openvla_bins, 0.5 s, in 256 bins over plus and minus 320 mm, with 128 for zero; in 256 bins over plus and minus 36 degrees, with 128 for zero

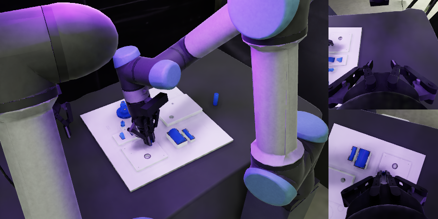R -48 91 1108, 20 83 52, -62 52 -59, 11. L -320 84 1042, 26 93 27, -85 35 -40, 57. Camera 835, 0 -76 -65

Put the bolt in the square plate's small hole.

128 127 127 128 128 128 79 128 128 128 128 128 128 173
